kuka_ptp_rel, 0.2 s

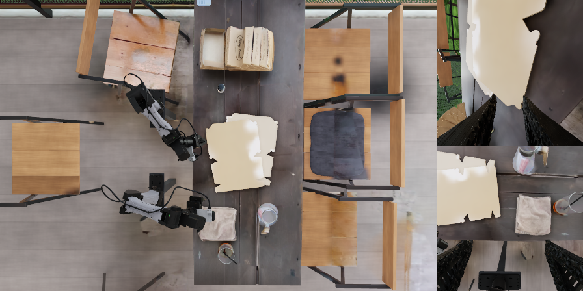R joints -13 76 98 -85 -6 -12, 267 -268 315, 46 1 -89, 1 -100 -1, 94. L joints -55 78 37 -19 -37 31, 251 47 86, 72 2 -70, -68 -23 -70, 37. Camera 352 33 2029, -1 0 -100, 100 1 -1

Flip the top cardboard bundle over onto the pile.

L: PTP_REL {A1 -2.24, A2 4.09, A3 -0.91, A4 5.16, A5 -1.34, A6 3.07}
L: GRIP(33.0)
